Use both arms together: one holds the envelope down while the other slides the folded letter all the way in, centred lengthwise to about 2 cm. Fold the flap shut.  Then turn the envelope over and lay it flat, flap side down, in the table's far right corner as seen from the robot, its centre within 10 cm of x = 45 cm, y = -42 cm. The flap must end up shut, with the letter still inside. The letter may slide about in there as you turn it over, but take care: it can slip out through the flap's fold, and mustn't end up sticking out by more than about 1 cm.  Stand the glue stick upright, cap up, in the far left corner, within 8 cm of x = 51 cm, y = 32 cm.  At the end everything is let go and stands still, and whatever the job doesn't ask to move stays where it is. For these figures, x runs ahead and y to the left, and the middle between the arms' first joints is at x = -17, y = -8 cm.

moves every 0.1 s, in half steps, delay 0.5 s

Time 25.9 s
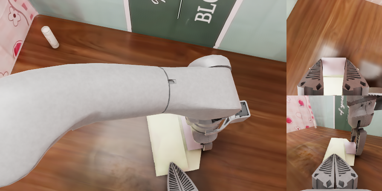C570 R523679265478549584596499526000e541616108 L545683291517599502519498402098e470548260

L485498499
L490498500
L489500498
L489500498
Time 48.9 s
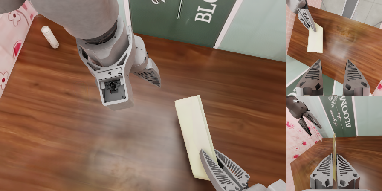C570 R542651270455541579589530535015e575615119 L501630303513599504403514481105e424508252

R537500493518510470490 Le509492494
R541504500518512468490 L504498501
R542508504516512470490
R541512512512514469490
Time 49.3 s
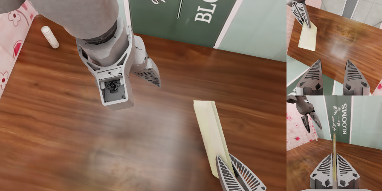C570 R552648267468535588594504533015e567609108 L500630303513599504403514481105e424508252

R541514520510514467490
R539514531507514466490
R538518537505512464490
R538526545501512463490
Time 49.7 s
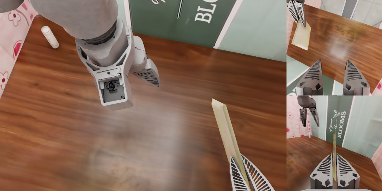C570 R561648268482529594595478524015e561606103 L500630303513599504403513481105e425507251

R539530551499512464490e509548545
R538528556497512464490e511552553
R538528558497512466490
R524514540498506478490
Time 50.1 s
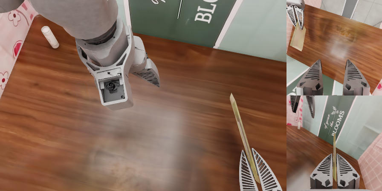C570 R571651273500526596588455513015e559610106 L500630303513599504403514481105e425507251

R525516542496506478490
R529528551492506471490
R527520544495506476490
R529516545495506476490
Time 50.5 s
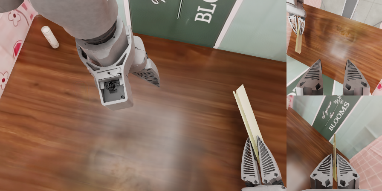C570 R579658283515527595575434507015e562618115 L500630303513599504403514481105e425507251

R531528551490506471490
R530522547491504475490 Le507494496
R525516542494502481490 Le509494496
R519518535494502483490
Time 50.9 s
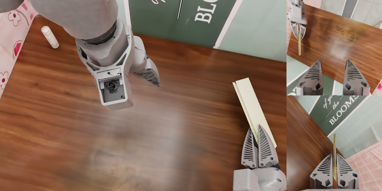C570 R584662291523528593564424507015e565625125 L500630303513599504403514481105e425507251

R518518531494502483490
R515514525495502487490
R512512520496500489490
R509510516496500491490
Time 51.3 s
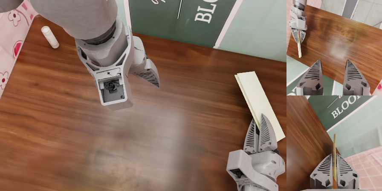C570 R590667299531529591552415509015e568630136 L500630303513599504403514481105e426507251

R504508509497500495490
R499508504
R496514501
R496516499
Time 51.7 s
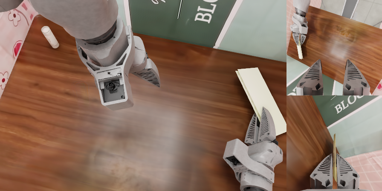C570 R593670304535528589544411511015e570633143 L500630303513599504403514481105e426506251

R494512501
R492514500
R492514500
R492510500
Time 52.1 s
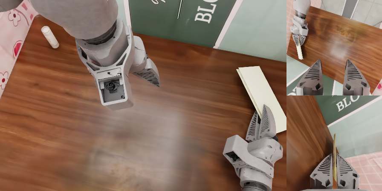C570 R594671305536529589542410512015e570633145 L500630303513599504403514481105e426506251

R492508500
R492508500
R492508500
R492506500
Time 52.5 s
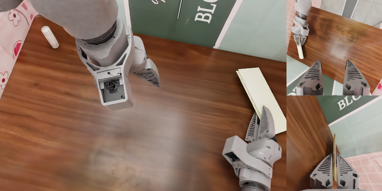C570 R595673305536528589542410512015e569634145 L500630303513599504403514481105e426506251

R494502499
hold
hold
hold
R498496498500500500520
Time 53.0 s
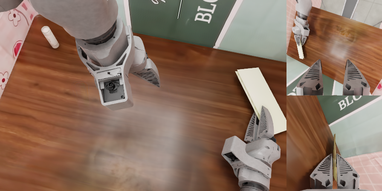C570 R594674305536528589542410512015e569634145 L500630303513599504403514481105e426506251

R497490496500500500520
R499486496500500500540
R503486493500500498536
R493490477500502498523
R482496463500502498508
R471500455
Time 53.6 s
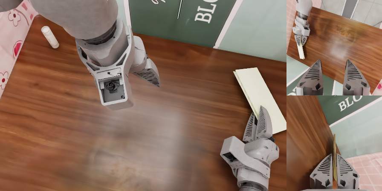C570 R593673305535529589542410512031e569634145 L500630303513599504403514481105e426506251

R470496453
R470480451
R472464451
R470440453
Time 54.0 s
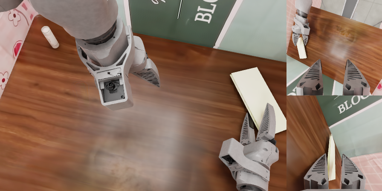C570 R589671302535529589542410513065e569633142 L500630303513599504403514481105e426506251

R468424453
R486448470
R502484487
R507500496
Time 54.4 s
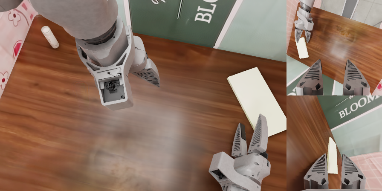C570 R582667293535528589542410512066e568630135 L500630303513599504403514481105e426506251

R508500498
R508498498
R508498498
R506498499
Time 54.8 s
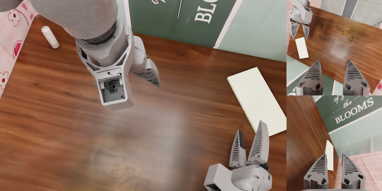C570 R577658287535529589542410513066e569628131 L500630303513599504403514481105e426506251

R504498499
hold
hold
hold
hold
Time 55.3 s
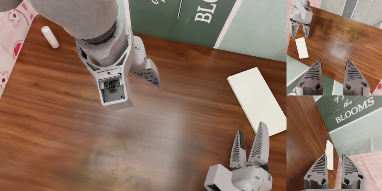C570 R578658287535529589542410513066e569628131 L500630303513599504403514481105e426506251

hold
hold
hold
hold
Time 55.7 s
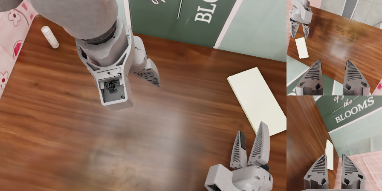C570 R578658287535529589542410513066e569628131 L500630303513599504403514481105e426506251

hold
hold
hold
hold
